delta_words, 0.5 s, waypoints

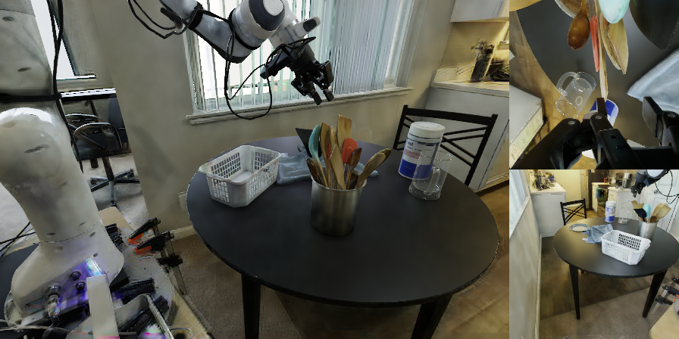R 198 147 734, 57 82 -5, -52 41 75, 40. Camera 492, -1 45 89, 100 2 0

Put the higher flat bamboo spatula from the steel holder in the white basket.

R right 31 down 11 near 1 tipright 2
